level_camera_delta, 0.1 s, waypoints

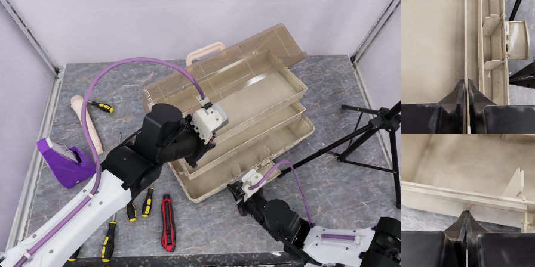R 74 774 223, -63 26 74, 76 -1 65, 0. L 19 614 285, 74 49 46, 52 1 -85, 3. Camera 842, -1 89 45, 100 1 0

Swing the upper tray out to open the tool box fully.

R500500500500500500500 L495492509499500499497
